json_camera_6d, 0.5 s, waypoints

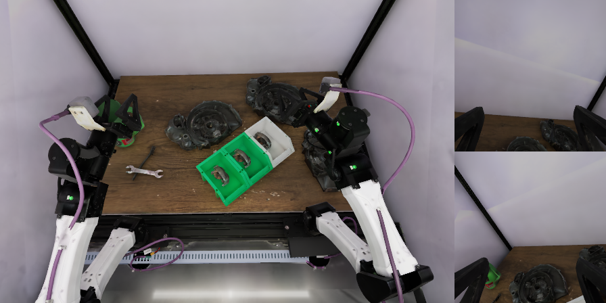R 172 -155 642, -48 -77 41, 79 -19 58, 85. L -264 -126 594, 21 -93 30, 91 7 -42, 85. Camera 916, -2 -46 -89
{"right": {"position": [0.172, -0.155, 0.642], "rotation": [0.367, -0.605, -0.706, 0.794, -0.191, 0.577], "gripper": 0.085}, "left": {"position": [-0.264, -0.126, 0.594], "rotation": [-0.367, -0.358, -0.858, 0.906, 0.073, -0.418], "gripper": 0.085}}

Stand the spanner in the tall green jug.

{"right": {"position": [0.172, -0.155, 0.642], "rotation": [0.367, -0.605, -0.706, 0.794, -0.191, 0.577], "gripper": 0.085}, "left": {"position": [-0.278, -0.101, 0.650], "rotation": [-0.505, -0.435, -0.745, 0.862, -0.229, -0.452], "gripper": 0.085}}
